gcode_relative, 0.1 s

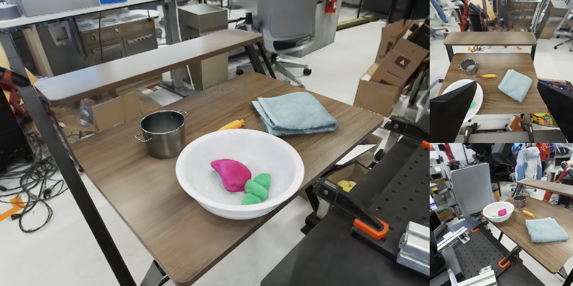R 357 -4 366, 77 0 -63, 0 -100 0, 86. Camera 138 465 380, 63 -52 -58, -65 -76 -3

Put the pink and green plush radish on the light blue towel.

G91 G1 X1.7 Y6.5 Z-8.3 A0.0 B0.9 C0.2 S86.0
